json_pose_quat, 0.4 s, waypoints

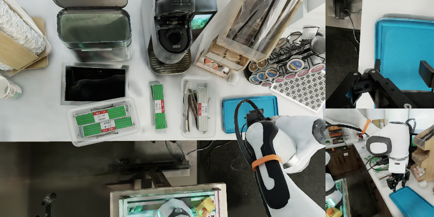R 418 -299 106, 2 -2 -100, 100 6 2, 62. Camera 447 205 891, 6 -16 -98, -2 -99 16
{"arm": {"position": [0.418, -0.299, 0.106], "rotation": [0.014, 0.687, 0.727, 0.001], "gripper": 0.062}}

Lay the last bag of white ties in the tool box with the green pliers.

{"arm": {"position": [0.410, -0.474, 0.099], "rotation": [0.002, 0.695, 0.719, 0.001], "gripper": 0.063}}
